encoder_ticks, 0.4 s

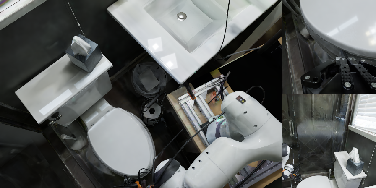R joints 13 93 -2 -73 -71 133 6, 514 -30 -349, 9 -71 -70, -94 17 -29, 0. Camera 374 -91 1040, -13 -25 -96, -88 48 0
2197,3107,2026,1223,1243,3558,2118,0

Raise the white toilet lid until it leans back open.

2265,3048,2008,1137,1225,3418,1969,0
